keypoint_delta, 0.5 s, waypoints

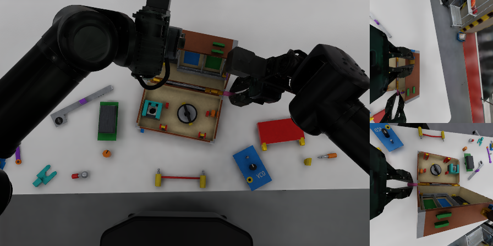R 142 807 219, -38 92 7, 20 1 98, 12. L -25 673 318, 10 87 47, 98 -1 -20, 16. Camera 843, 2 98 17, 100 -2 0

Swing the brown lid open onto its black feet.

R500500500502500512497500489 L503505508482502499512501493
